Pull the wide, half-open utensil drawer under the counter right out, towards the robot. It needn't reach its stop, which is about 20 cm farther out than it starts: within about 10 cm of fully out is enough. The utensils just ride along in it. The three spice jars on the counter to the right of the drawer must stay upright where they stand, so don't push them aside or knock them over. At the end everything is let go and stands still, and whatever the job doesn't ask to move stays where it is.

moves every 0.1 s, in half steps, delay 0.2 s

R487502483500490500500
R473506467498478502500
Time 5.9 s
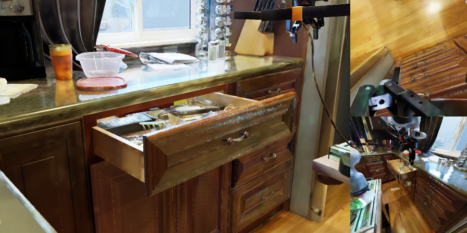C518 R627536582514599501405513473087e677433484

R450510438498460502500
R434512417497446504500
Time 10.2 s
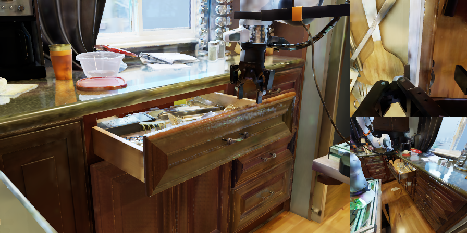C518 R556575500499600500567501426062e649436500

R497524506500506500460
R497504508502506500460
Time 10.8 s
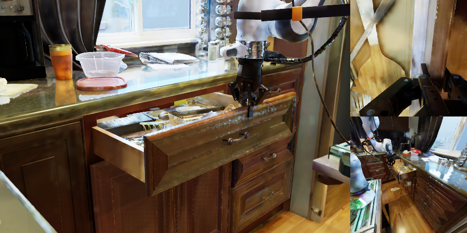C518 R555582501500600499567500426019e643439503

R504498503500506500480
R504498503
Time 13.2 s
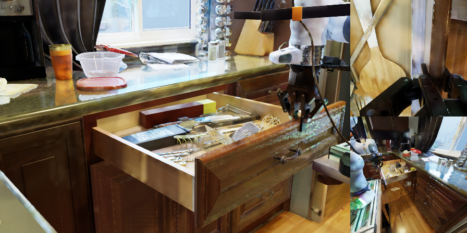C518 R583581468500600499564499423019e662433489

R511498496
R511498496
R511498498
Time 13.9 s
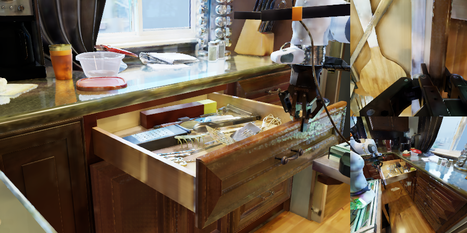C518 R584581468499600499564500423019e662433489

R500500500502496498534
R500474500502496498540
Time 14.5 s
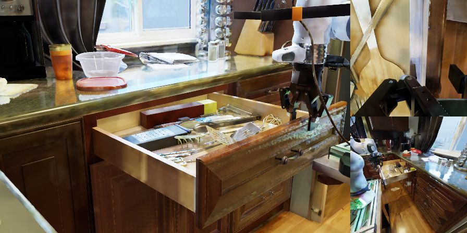C518 R585578468500600500563499423058e668433487

R490378500500494502519
R492416501500494500509
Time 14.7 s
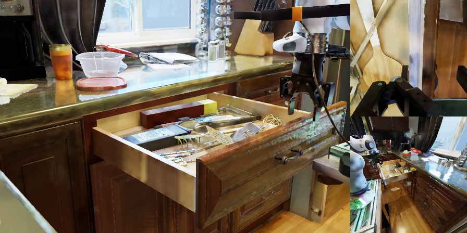C518 R585569468500600500563500423078e676432486

R494452501
R494478501498494498500
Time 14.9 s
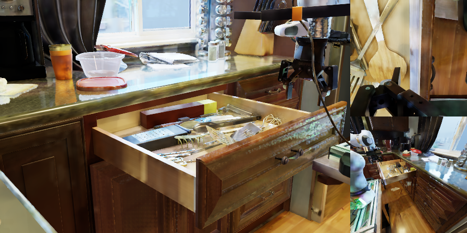C518 R585562468499600501564501423087e684433485

R492490501497496495500
R492494501497496495500
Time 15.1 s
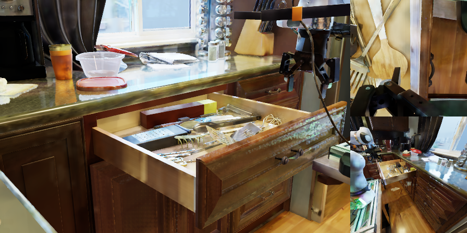C518 R585560468498600501564502423087e686433484

R492494501497496495500
R490494498496496497500
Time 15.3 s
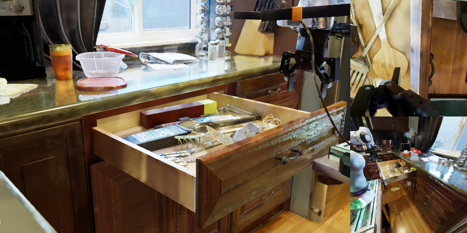C518 R585560468498600501564502423087e687433484

R491496496
R493500495
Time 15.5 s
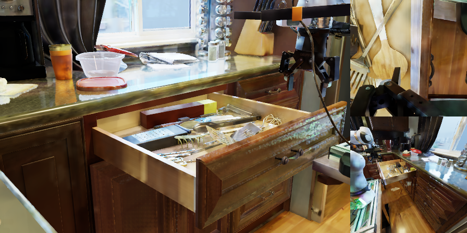C518 R585559468499600501565501424087e687433484

R497502493
R499504496
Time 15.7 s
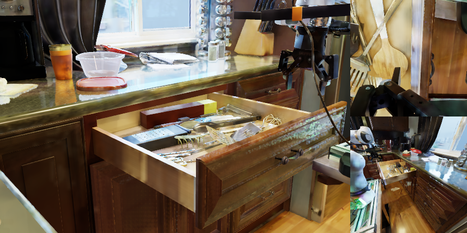C518 R584558468499600500565501424087e686433485

R498504498
hold
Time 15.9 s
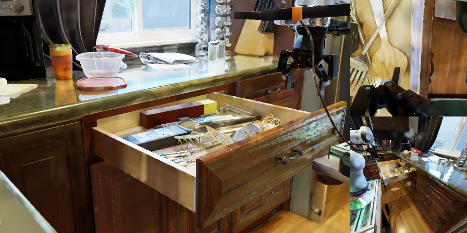C518 R584559468500600500565500424087e685433485

hold
hold
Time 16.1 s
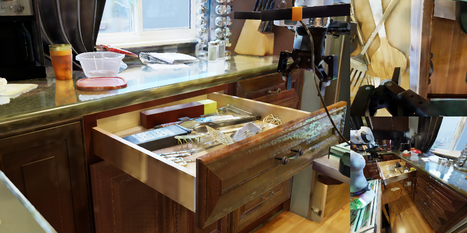C518 R584559468500600499565500424087e685433485

hold
hold
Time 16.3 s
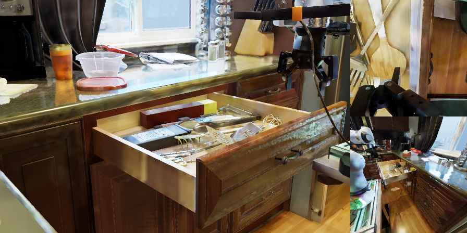C518 R584559468500600499565499424087e685433485

hold
hold
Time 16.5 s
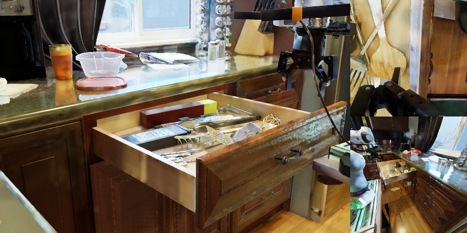C518 R584559468500600499565499424087e685433485

hold
hold
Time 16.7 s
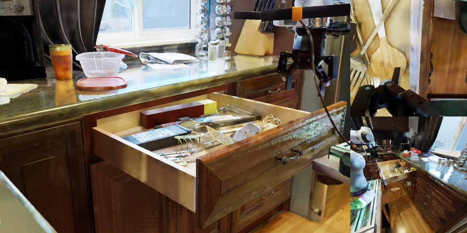C518 R584559468500600499565499424087e685433485

hold
hold
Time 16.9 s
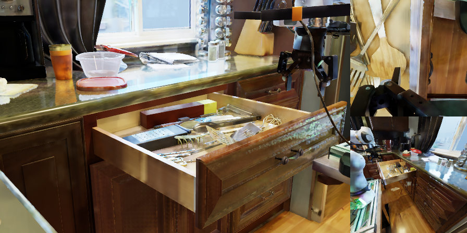C518 R584559468500600499565499424087e685433485

hold
hold
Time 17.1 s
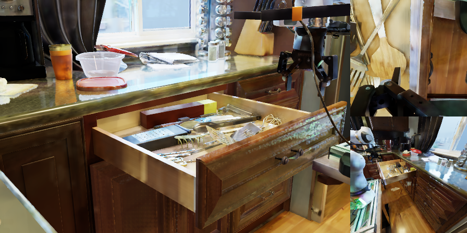C518 R584559468500600499565499424087e685433485

hold
hold
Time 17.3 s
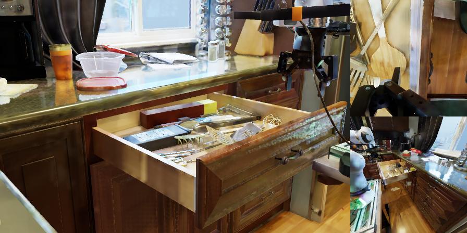C518 R584559468500600499565500424087e685433485

done
